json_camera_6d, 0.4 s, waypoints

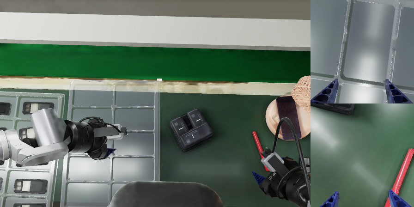R 323 193 975, -37 -18 91, 73 -67 16, 57. L -138 120 1040, 49 14 86, 12 97 -22, 57. Camera 1125, 0 -23 -97
{"right": {"position": [0.323, 0.193, 0.975], "rotation": [-0.582, -0.721, -0.377, 0.726, -0.669, 0.160], "gripper": 0.057}, "left": {"position": [-0.138, 0.120, 1.040], "rotation": [0.862, -0.218, -0.458, 0.125, 0.966, -0.225], "gripper": 0.057}}

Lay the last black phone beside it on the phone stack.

{"right": {"position": [0.323, 0.193, 0.975], "rotation": [-0.582, -0.720, -0.377, 0.725, -0.670, 0.160], "gripper": 0.057}, "left": {"position": [-0.262, 0.137, 1.083], "rotation": [0.846, -0.121, -0.519, -0.004, 0.972, -0.233], "gripper": 0.057}}
